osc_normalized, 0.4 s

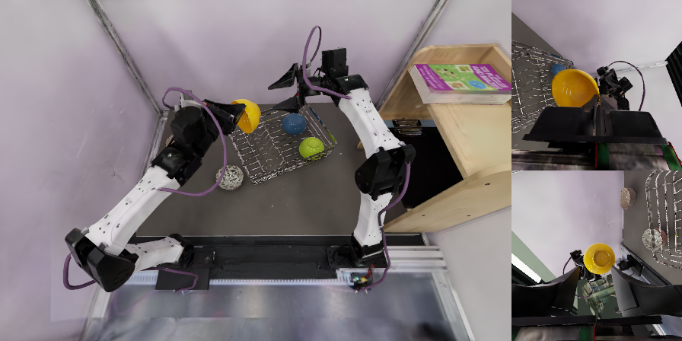R 431 -20 371, 18 95 -25, -21 -21 -95, 66. L 358 82 401, 93 -37 -7, -5 -30 95, 5. Camera -111 19 854, 49 3 -87, 0 -100 -4

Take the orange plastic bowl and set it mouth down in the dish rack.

[-0.002, 0.005, 0.003, 0.002, -0.004, 0.003, -0.50, -0.001, 0.001, 0.005, 0.001, -0.003, -0.003, 1.00]
